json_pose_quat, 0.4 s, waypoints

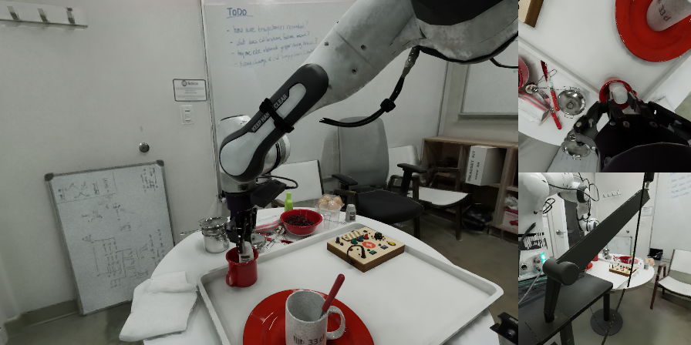R 679 254 116, -3 -2 -100, -59 81 1, 34. Camera 119 489 480, 86 -44 -26, -47 -88 -4
{"arm": {"position": [0.679, 0.254, 0.116], "rotation": [0.019, 0.308, -0.951, 0.003], "gripper": 0.034}}

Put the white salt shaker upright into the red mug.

{"arm": {"position": [0.692, 0.260, 0.084], "rotation": [0.001, 0.308, -0.951, 0.002], "gripper": 0.000}}
